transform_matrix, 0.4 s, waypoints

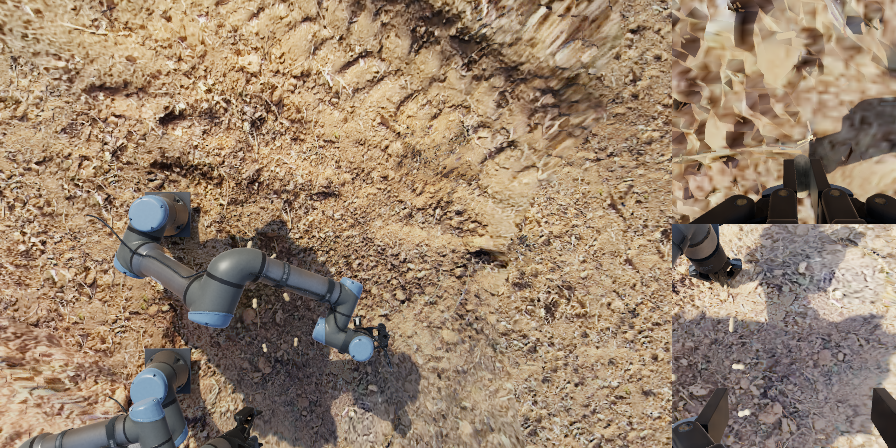R 379 -329 456, 47 3 -88, 1 -100 -2, 87. L 685 -141 32, 4 -1 -100, 13 -99 2, 11. Camera 562 250 1991, 2 0 -100, 100 0 2
right matrix: 0.885 0.009 0.466 0.379 -0.004 -1.000 0.026 -0.329 0.466 -0.025 -0.884 0.456; gripper: 0.087
left matrix: 0.991 0.130 0.037 0.685 0.131 -0.991 -0.012 -0.141 0.035 0.017 -0.999 0.032; gripper: 0.011

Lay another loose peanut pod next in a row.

left matrix: 0.991 0.132 0.036 0.685 0.132 -0.991 -0.011 -0.142 0.034 0.015 -0.999 0.028
